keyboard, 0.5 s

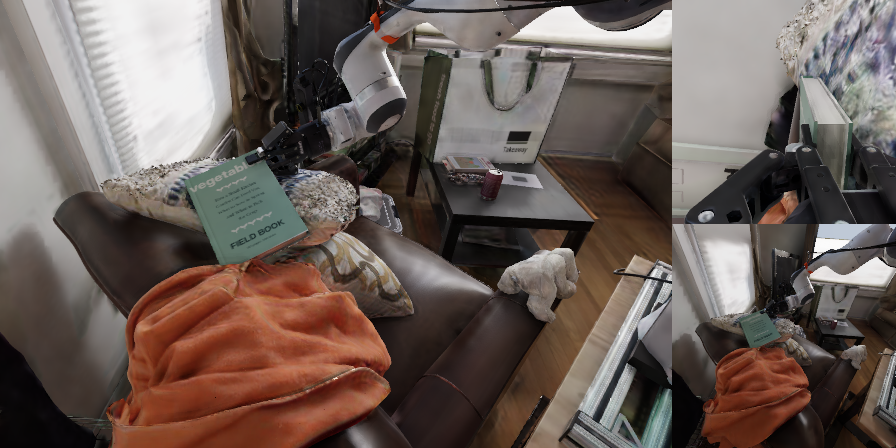R -154 357 694, -87 24 -42, 10 94 32, 24. Camera 798, 2 59 81, 100 -4 0

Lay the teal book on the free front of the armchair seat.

> d13 r70 w7 k1 e2 l1 x24
